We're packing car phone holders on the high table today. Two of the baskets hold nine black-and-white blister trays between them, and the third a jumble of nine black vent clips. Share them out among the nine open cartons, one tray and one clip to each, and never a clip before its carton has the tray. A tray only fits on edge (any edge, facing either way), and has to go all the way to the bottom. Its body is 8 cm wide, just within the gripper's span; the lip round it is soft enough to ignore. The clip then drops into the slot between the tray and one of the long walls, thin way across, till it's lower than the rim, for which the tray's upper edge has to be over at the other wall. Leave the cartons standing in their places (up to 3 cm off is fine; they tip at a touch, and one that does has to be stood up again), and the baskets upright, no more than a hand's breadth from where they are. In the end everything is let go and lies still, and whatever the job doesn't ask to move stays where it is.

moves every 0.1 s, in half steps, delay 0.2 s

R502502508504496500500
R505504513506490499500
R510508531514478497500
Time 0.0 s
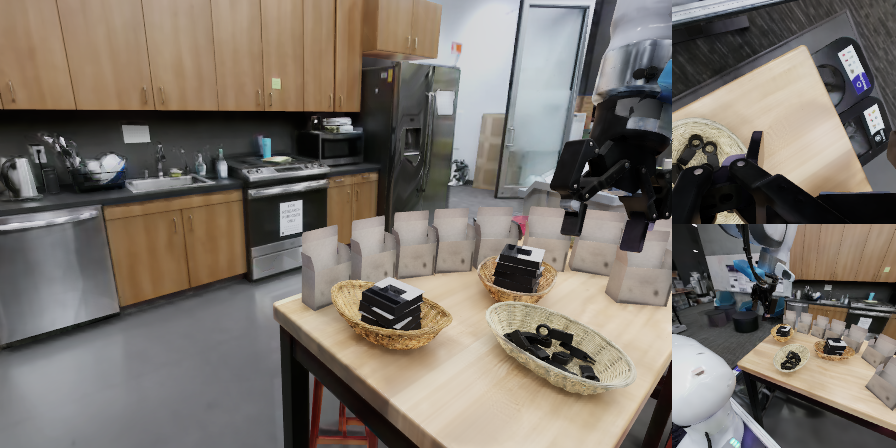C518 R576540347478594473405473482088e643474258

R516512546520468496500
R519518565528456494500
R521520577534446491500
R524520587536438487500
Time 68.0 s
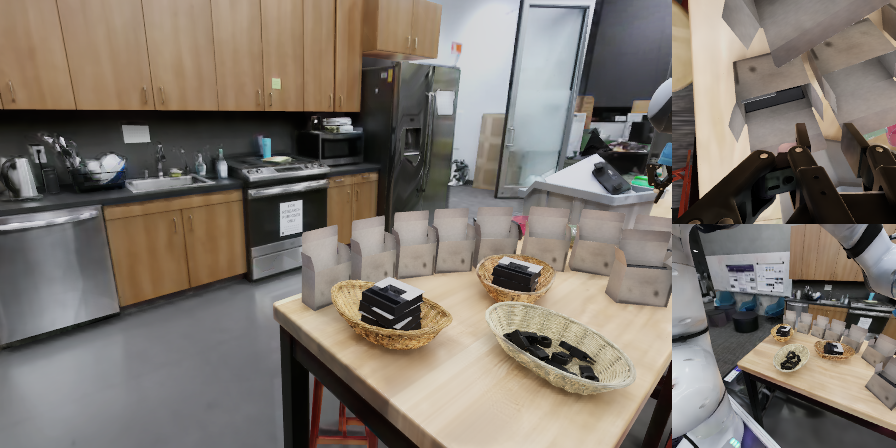C518 R683547448509589544428475565026e630467315

R360532371484546559500
R353566370480548560500
R349584370479548563500
R348592368478548564500
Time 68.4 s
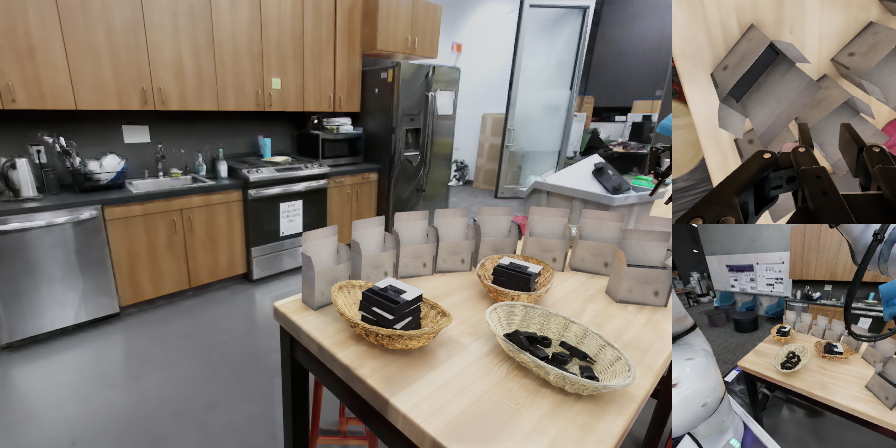C518 R663549431489592538457461581027e632464297

R348590368475550563500
R348588368472550563500
R349584370469548562500
R350580372467548561500
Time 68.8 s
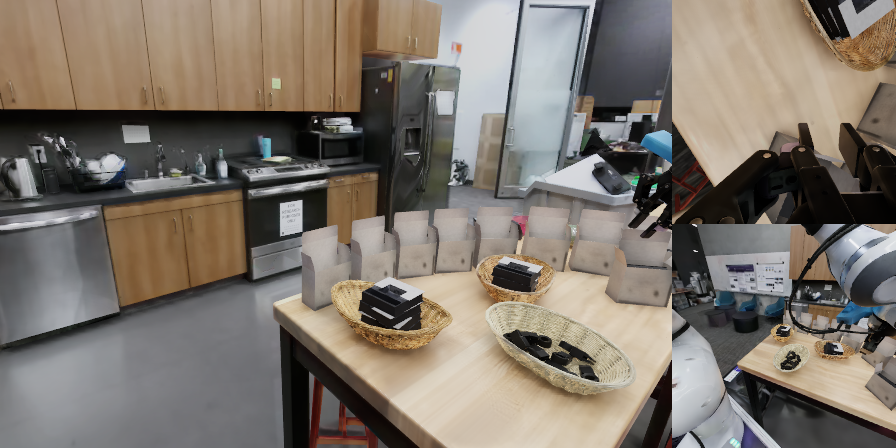C518 R643564416469589532489463592027e633465288

R350578372464548560500
R349574374461546559500
R352572375459546558500
R367562387461540550500
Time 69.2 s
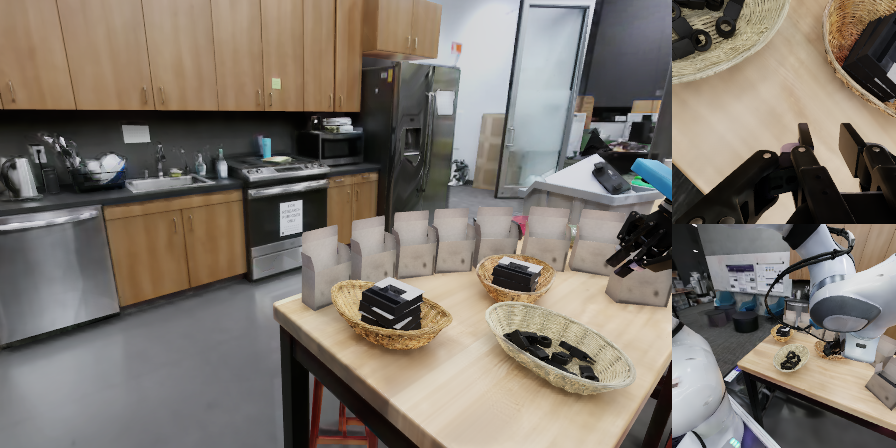C518 R626575402451583527515477596027e635465282

R383554399462534543500
R408538422470528532500
R429526438475522525500
R455512458483516516500
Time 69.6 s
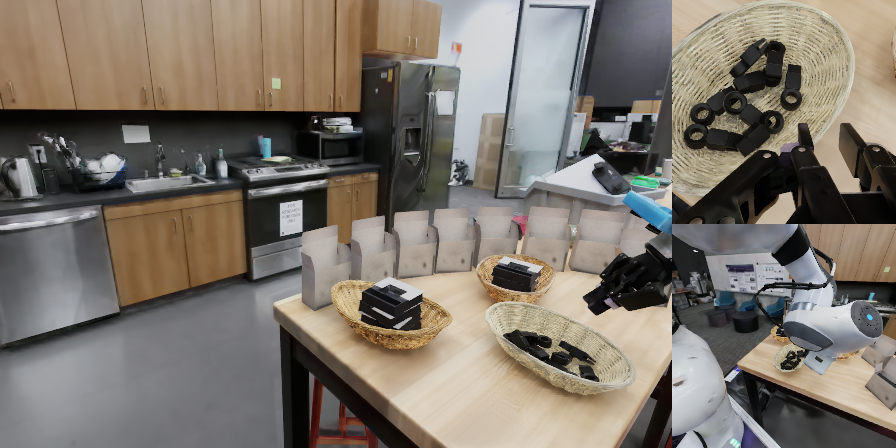C518 R608585388437574522534501594027e636466279

R471504472490510510500
R481500481492508506500
R483498482492508506500
R483498482494506506500
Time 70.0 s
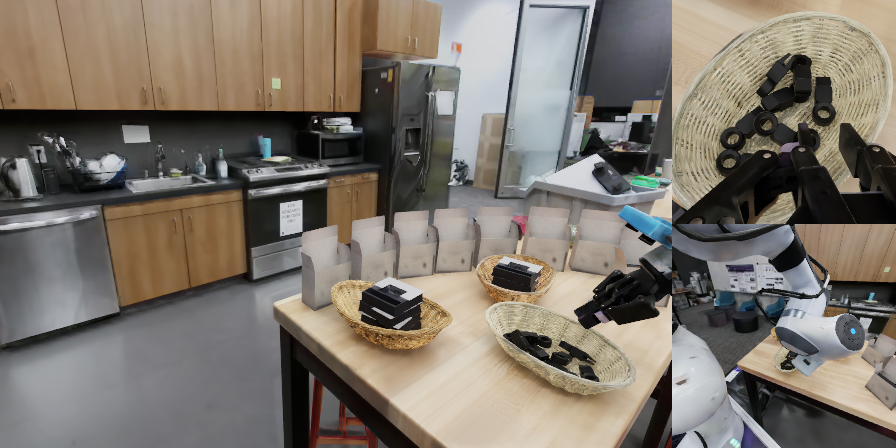C518 R605586385435573522537505593027e637466279

R483500482494506506500
R487500484496506505500
R492498489496504502500
R497498495
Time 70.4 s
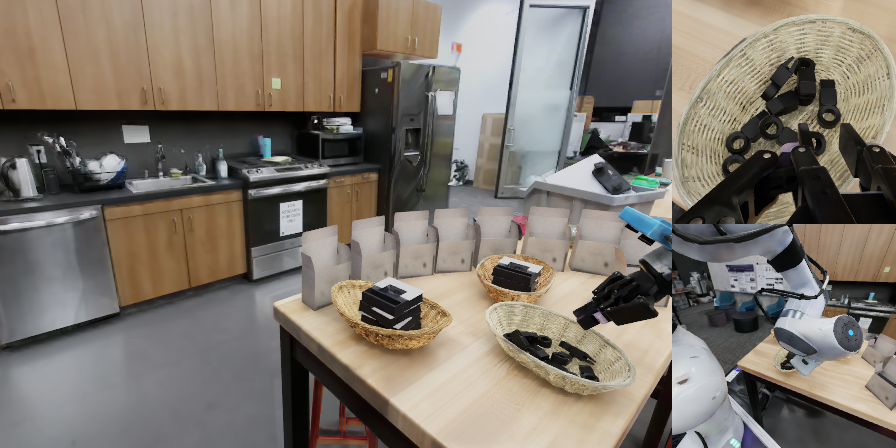C518 R604586384434572522538508592027e638466277

hold
hold
R504504500
R504504500
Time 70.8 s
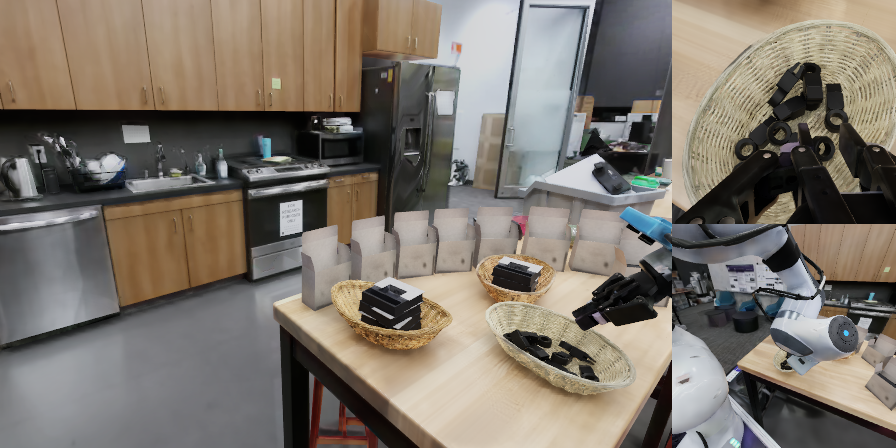C518 R603585383433571523540509591027e639467275

R504504500
R503504501
R503504501
R503504501
hold
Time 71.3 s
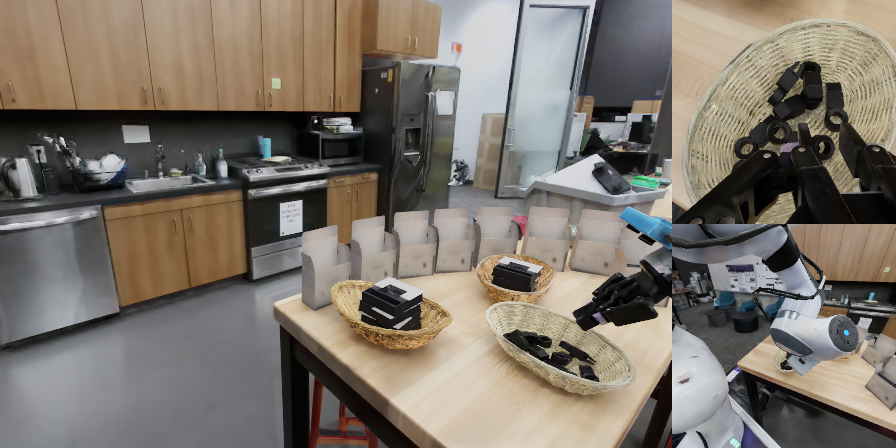C518 R603585383434571522539508592027e639467275

hold
hold
hold
hold
hold
